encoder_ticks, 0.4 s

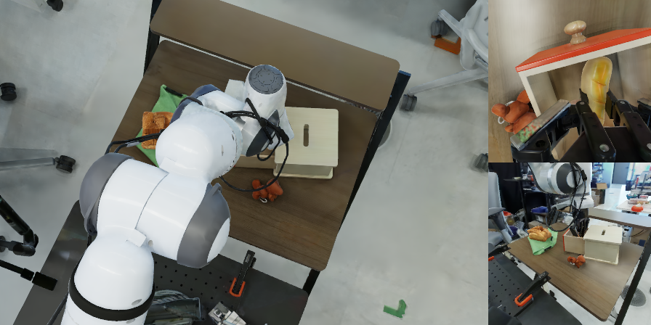R joints 3 47 -4 -103 4 150 79, 642 -14 60, 0 0 -100, 99 14 0, 26. Camera 173 -187 1412, 28 13 -95, 43 -90 0
2077,2577,1999,882,2090,3750,2946,26

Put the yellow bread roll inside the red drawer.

2079,2573,1998,874,2089,3753,2948,26
